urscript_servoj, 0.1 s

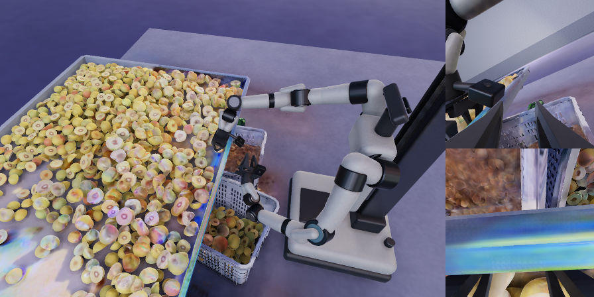R joints -63 3 -34 -37 -81 -63 -51, 602 -91 416, 23 -2 -97, 10 99 1, 49. L joints -16 31 -40 -81 28 -57 -48, 437 -20 460, 8 -95 30, -86 -22 -47, 32. Camera 381 799 1399, 15 -66 -74, -97 -22 1
servoj([-1.1026, 0.0582, -0.5946, -0.6513, -1.4188, -1.1027, -0.8889]) # right
rq_move(116) # right
servoj([-0.2859, 0.5403, -0.7041, -1.4084, 0.4814, -0.9910, -0.8418]) # left
rq_move(163) # left

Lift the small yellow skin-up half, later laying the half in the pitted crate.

servoj([-1.0979, 0.0572, -0.5841, -0.6518, -1.4322, -1.1061, -0.8865]) # right
rq_move(125) # right
rq_move(164) # left
